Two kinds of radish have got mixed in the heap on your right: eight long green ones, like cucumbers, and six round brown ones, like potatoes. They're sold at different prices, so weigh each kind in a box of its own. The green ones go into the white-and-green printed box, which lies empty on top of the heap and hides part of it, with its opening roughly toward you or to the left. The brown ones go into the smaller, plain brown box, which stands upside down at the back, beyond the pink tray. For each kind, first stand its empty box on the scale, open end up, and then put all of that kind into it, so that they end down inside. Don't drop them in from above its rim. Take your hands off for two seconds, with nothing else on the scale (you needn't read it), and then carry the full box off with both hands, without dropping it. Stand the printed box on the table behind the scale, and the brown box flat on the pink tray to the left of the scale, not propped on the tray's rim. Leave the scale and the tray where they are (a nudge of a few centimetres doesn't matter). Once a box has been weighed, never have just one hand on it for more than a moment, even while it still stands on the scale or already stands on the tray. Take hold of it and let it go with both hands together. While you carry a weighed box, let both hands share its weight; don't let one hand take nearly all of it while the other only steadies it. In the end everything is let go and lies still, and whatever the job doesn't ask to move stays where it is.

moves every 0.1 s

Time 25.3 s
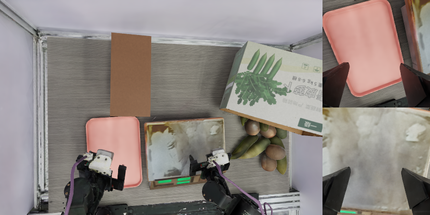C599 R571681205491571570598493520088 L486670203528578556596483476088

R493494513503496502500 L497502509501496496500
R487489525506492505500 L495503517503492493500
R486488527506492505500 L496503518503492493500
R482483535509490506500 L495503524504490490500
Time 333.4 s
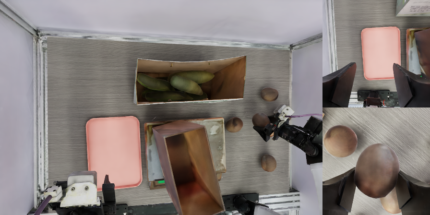C599 R639691234457578544577507563060 L480620209499574567600501500064

R502472502506500500490 L499504500
R502474501506500500490 L499503500
R502475502506500500490 L499502500
R502475502506500500490
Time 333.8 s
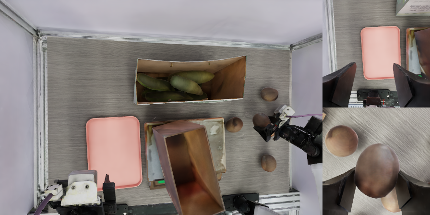C599 R639690233456579544577507563060 L480620209499575566600501500064

R502475502506500500490
R501477503506499500490
R500483503505499500490
R500493502
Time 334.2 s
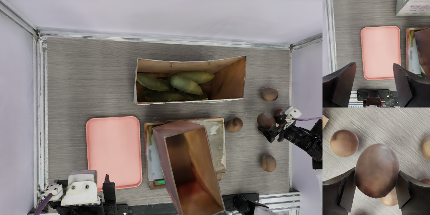C599 R639683234458577548577502564060 L480620209499575566600501500064

hold
R500504500
R500504500
R500504501
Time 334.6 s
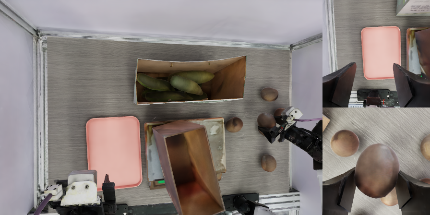C599 R639683234457576548577503564060 L480620209499575566600501500064

R499504501
R500504501
R500504501
R500504500
R500504500
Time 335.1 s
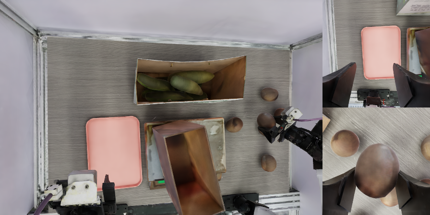C599 R639683234456576548577503564060 L480621209499575566600501500064

R500503500
R500502500
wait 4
R490491496501497500490
R479481491501494500490
R463465485503489499490
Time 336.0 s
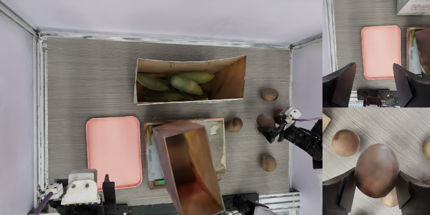C599 R638684233455577546576504565060 L480621209499575566600501500064

R450448479505485499490
R442432476508483498490
R458442481508487498490
R461446479507488498490
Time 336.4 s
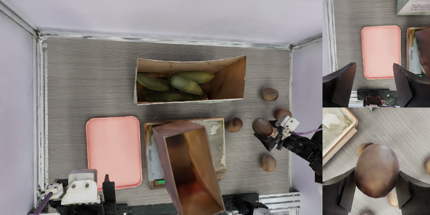C599 R623668230450574545565498576060 L480621209499575566600501500064

R460453476505488499490
R452449473506486498490
R446440469509483498490
R448435467510484498490
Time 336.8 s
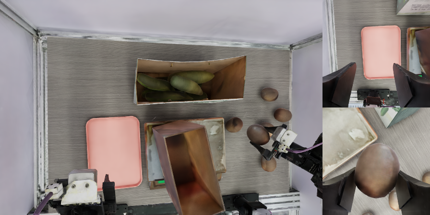C599 R609654224443571541552492585060 L480621209499575566600501500064

R451436465510485498490
R453441464509485498490
R454446463507486497490
R456448463507486497490
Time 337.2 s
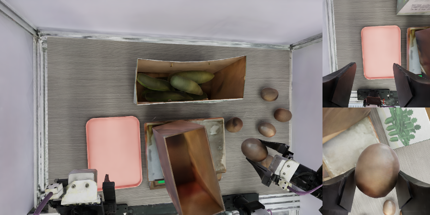C599 R591635216435566537533481592060 L480621209499575566600501500064

R456449464507487497490
R455455466505488497490
R460469473502491496490
R465479477500493495490
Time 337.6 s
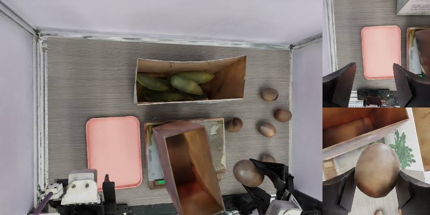C599 R575619206428562530515472595060 L480621209499575566600501500064

R470485481500495495490
R482491487500499496490
R480494487501499496490
R476496486501498495490
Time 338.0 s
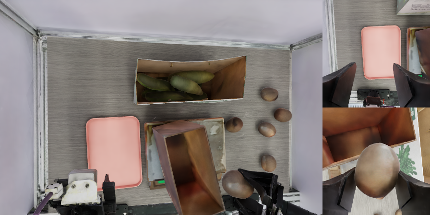C599 R566616201427564524506471596060 L480621209499575566600501500064

R467493485503496496490
R463501485502494495490
R466512485500495493490
R471517487500497492490
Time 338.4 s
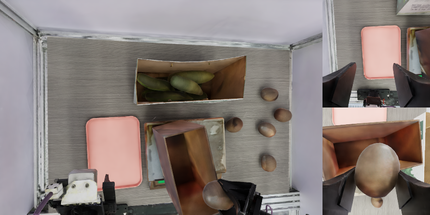C599 R553617195428567516493471595060 L480621209499575566600501500064

R480525492498498490490
R488531497496499487490
R497539502494500484490
R499549503492500480490
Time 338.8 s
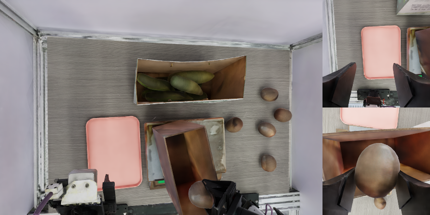C599 R547626193435575508486478597060 L480621209499575566600501500064

R501549501493499480490
R503544498494498482490
R504537497495499484490
R504531498497499487490
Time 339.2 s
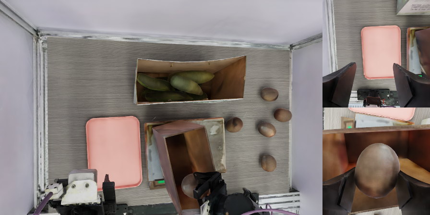C599 R547637193446584500482488598060 L480621209499575566600501500064

R503527498498499488490
R504525498498499489490
R503519499499499491490
R503518499500499491490
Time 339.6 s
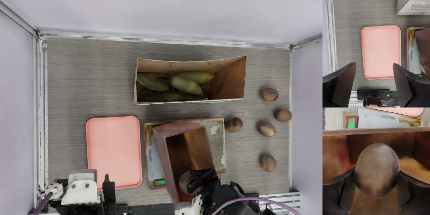C599 R546642193451587496480493598060 L480621209499575566600501500064

R504518499500499491490
R504518498499499491490
R504516498499500492490
R504514499500500493490
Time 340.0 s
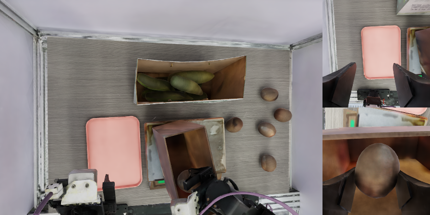C599 R546645193453588495479495598060 L480621209499575566600501500064

R504514498500500493490
R504512498500500493514
R503508499501500494513
R503507499502500495513
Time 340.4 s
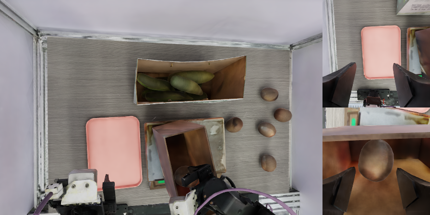C599 R546647193455589493479497598072 L480621209499575566600501500064

R503506499502500495500
R503506499502500495500
R504507499501500495500
R504506499501500495500
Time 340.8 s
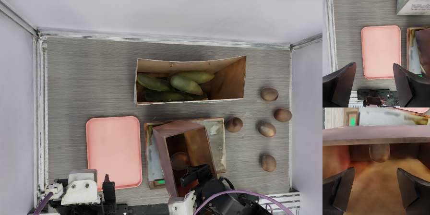C599 R546647193456590495479495598072 L480621209499575566600501500064

R504506499500500496500
R504505499500500496500
R504505499499500497500
R503504498
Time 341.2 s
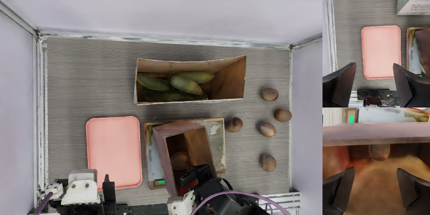C599 R547648193458591496479495598072 L480621209499575566600501500064

R502502499
R501501499
hold
hold
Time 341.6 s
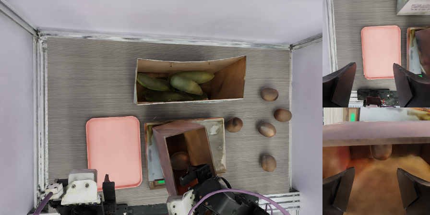C599 R547649192460591495478496598072 L480621209499575566600501500064

R499498500
hold
R499498500
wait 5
R499498500
hold
hold
hold
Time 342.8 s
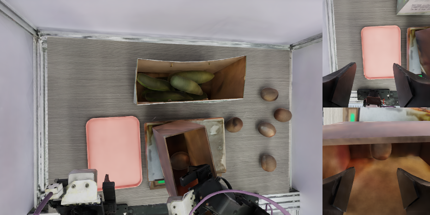C599 R547648192459591495478496598072 L480621209499575566600501500064

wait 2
R499487500502501505500
R499474501504502509500
R500454502508504516500
R502437502511505521500
R505428499513505525500
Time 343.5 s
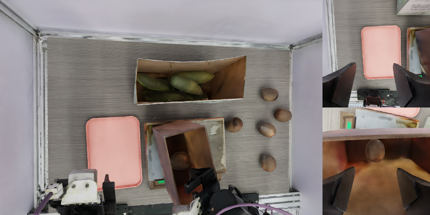C599 R545639193448586501479487597072 L480621209499575566600501500064

R507420497514506528500
R522424499513505527500
R532428505513503526500
R540450513509502519500
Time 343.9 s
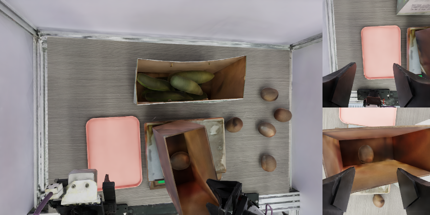C599 R552619193430571512489472595072 L480621209499575566600501500064

R543470517507500512500
R538487516504498506500
R535503516502497501500
R535514516500497498500
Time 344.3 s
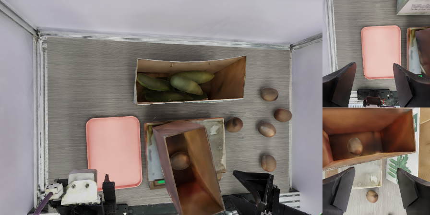C599 R564615201426565517493468595072 L480621209499575566600501500064

R535520516499497496500
R525512509500497498500
R523514508500497498500
R523519508499497497500
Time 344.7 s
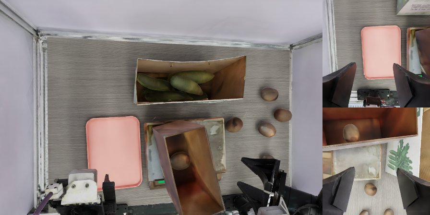C599 R573621206429569515492471595072 L480621209499575566600501500064

R528527513498498496500
R524519511499499497500
R522520509500498497508
R520521508499497497508
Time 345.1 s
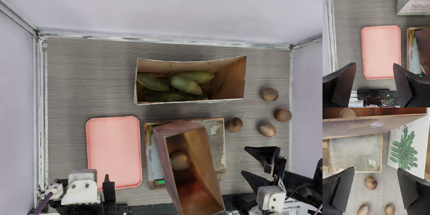C599 R580628211432573513490474596077 L480621209499575566600501500064

R525530511497498496506
R521522510498499497500
R520525510497498497500
R519528510497497496500
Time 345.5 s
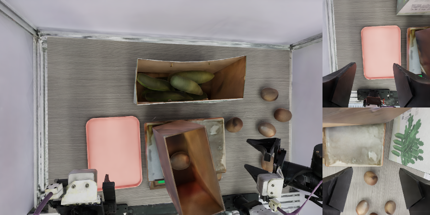C599 R586635214435575511488476596080 L480621209499575566600501500064

R524539513494497495500
R520533511494499496500
R520534511494499496507
R520535510495498496507
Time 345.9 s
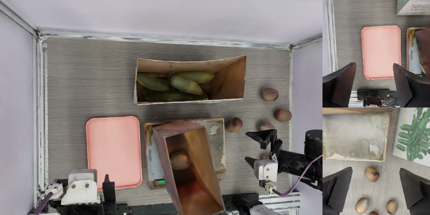C599 R592643218438578506486481597084 L480621209499575566600501500064

R525540512495498495505
R522533511496499495500
R522535512496499495500
R523536511496499494500
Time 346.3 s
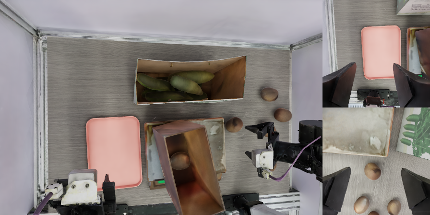C599 R597652221440580502484486598087 L480621209499575566600501500064

R528543511495499493500
R524536509496500494500
R525537509496499494500
R525537508496499494500
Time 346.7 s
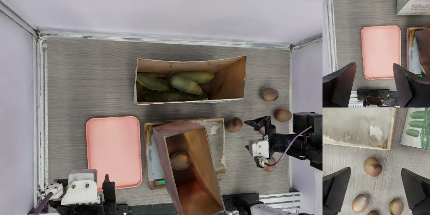C599 R603661225443582499483489598087 L480621209499575566600501500064

R529543508495499493500
R524537505495500494500
R524538504495499494500
R523534503495499494500
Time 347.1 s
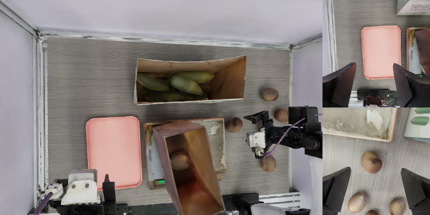C599 R608670228446584497482492598087 L480621209499575566600501500064

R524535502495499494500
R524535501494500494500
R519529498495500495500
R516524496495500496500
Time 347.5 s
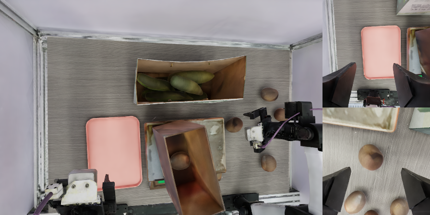C599 R613678230449586495482495598087 L480621209499575566600501500064

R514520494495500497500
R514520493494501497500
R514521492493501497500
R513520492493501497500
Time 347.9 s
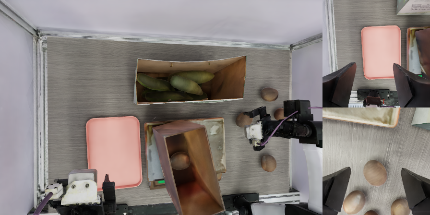C599 R615681231450587493482497598087 L480621209499575566600501500064

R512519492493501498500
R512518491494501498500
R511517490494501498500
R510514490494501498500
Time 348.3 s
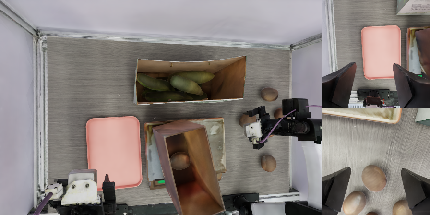C599 R616684231450587492482499598087 L480621209499575566600501500064

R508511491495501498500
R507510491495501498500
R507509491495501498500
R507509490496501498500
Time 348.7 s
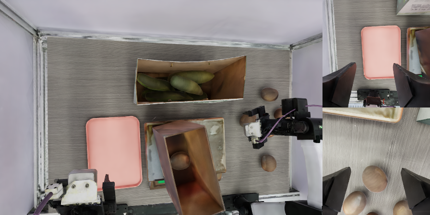C599 R617685231451587491482500598087 L480621209499575566600501500064

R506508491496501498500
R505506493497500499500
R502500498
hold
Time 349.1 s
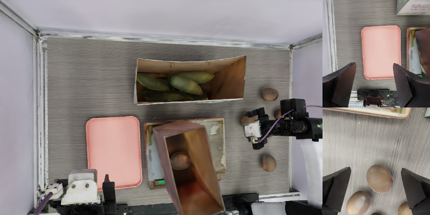C599 R618687229452587489483503598087 L480621209499575566600501500064

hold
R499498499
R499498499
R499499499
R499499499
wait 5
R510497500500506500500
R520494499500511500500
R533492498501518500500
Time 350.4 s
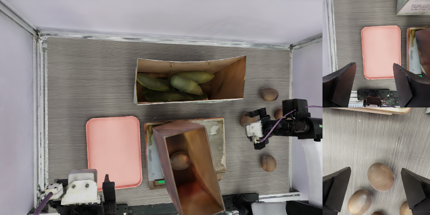C599 R622687229452587490486504599087 L480621209499575566600501500064

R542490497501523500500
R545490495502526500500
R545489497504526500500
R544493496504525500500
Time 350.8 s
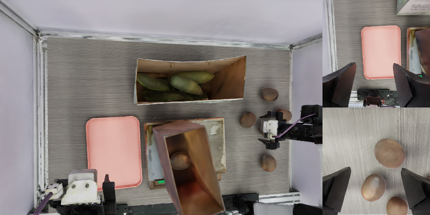C599 R637686227451587500510505599087 L480621209499575566600501500064

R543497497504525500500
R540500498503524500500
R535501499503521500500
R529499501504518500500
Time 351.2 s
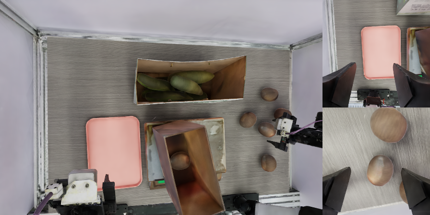C599 R650688224453588510531506595087 L480621209499575566600501500064

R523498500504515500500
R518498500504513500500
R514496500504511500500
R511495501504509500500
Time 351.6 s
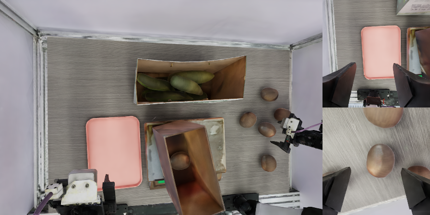C599 R656689223454588515541506591087 L480621209499575566600501500064

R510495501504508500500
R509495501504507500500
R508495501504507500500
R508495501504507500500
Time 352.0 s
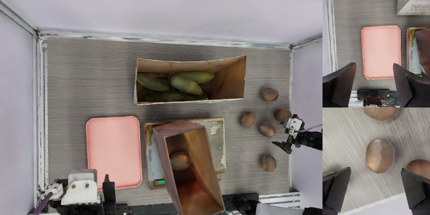C599 R659690222455588517545506589087 L480621209499575566600501500064

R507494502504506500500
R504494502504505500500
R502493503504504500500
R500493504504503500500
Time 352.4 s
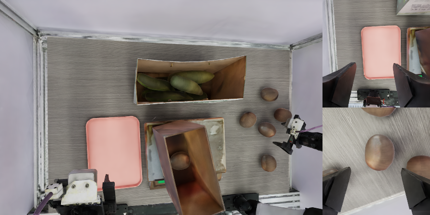C599 R660690221455588518547506588087 L480621209499575566600501500064

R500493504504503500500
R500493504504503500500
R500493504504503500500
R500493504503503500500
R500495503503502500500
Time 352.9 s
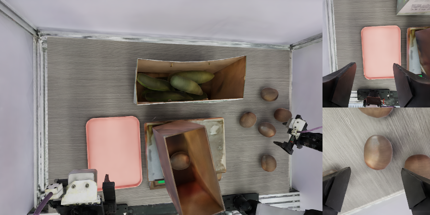C599 R660689222456588521549504587087 L480621209499575566600501500064

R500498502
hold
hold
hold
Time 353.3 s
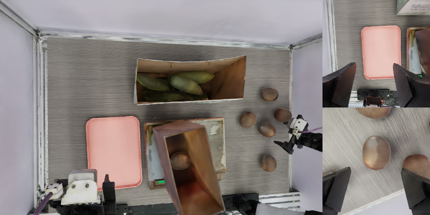C599 R660688222456587522550503587087 L480621209499575566600501500064

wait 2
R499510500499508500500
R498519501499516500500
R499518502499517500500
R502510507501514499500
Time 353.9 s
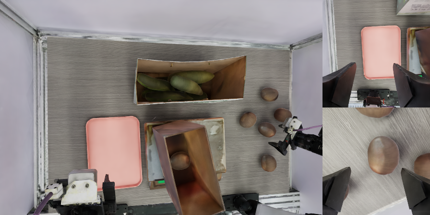C599 R659694220457587524559507580087 L480621209499575566600501500064

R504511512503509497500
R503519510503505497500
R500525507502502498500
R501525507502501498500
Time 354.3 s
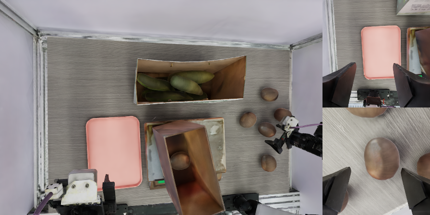C599 R659699220459587527565507576087 L480621209499575566600501500064

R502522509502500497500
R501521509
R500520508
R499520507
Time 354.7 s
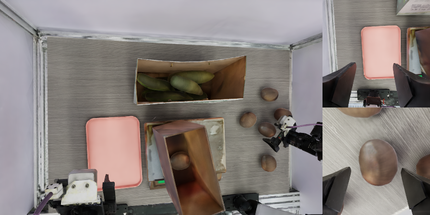C599 R660703222461587531565503576087 L480621209499575566600501500064

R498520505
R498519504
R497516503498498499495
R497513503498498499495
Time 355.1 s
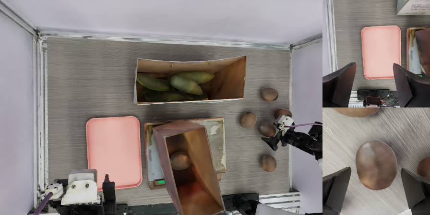C599 R660705222461587531566502575084 L480621209499575566600501500064

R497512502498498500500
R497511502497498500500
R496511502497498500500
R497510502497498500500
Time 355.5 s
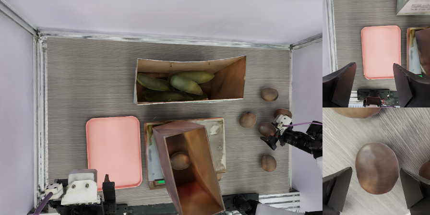C599 R659707222460587529565504576082 L480621209499575566600501500065

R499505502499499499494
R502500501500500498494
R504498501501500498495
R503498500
